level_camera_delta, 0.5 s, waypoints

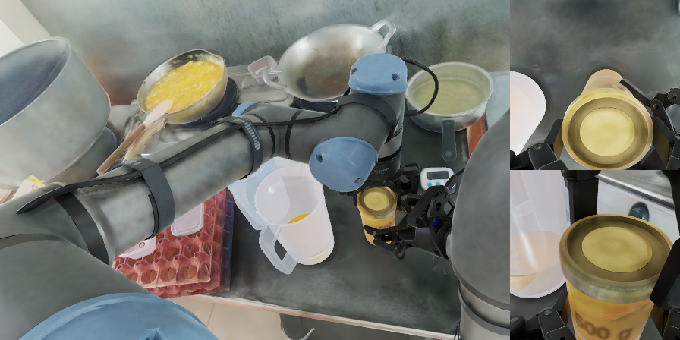R 40 700 403, -65 41 64, 70 0 72, 69. L 41 647 406, -8 100 -2, 99 7 -14, 76. Camera 778, -24 74 63, 95 31 0

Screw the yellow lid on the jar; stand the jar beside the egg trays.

R500500500500500500487 L500500500498516500484
